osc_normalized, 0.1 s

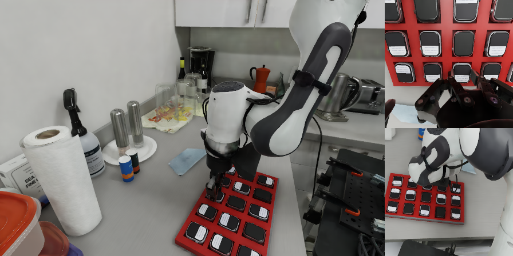R 455 278 29, 1 0 -100, -23 97 0, 41. Camera 248 645 483, 56 -67 -48, -76 -65 2

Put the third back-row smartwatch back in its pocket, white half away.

[0.004, 0.003, 0.000, 0.005, -0.005, -0.003, 0.85]
